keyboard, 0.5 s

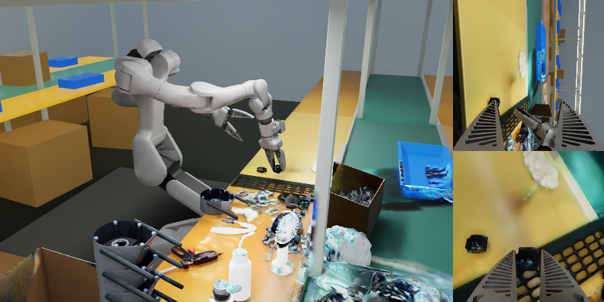R 237 746 1828, 27 95 15, 70 -9 -70, 47. L 100 621 2020, 87 38 -31, 35 -93 -14, 119. Camera 813, 0 34 94, 100 0 0

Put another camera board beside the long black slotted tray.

R> d1 f38 w62 k1 e1 j1 x10
